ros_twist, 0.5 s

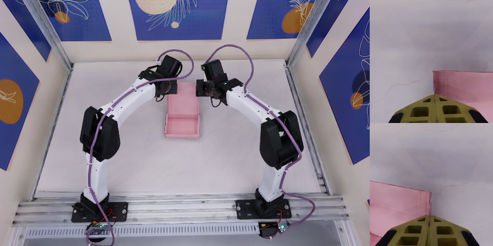R 465 -91 161, 64 26 -72, 16 -97 -20, 0. L 475 62 158, 61 0 -79, -2 -100 -2, 0. Camera -179 -11 955, 51 -1 -86, -2 -100 0

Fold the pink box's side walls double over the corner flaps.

right_twist: {linear: {x: 0.001, y: 0.010, z: 0.000}, angular: {x: -0.24, y: 0.00, z: -0.18}}
right_gripper: {position: 0.000}
left_twist: {linear: {x: 0.001, y: 0.001, z: 0.001}, angular: {x: 0.00, y: 0.00, z: 0.00}}
left_gripper: {position: 0.000}
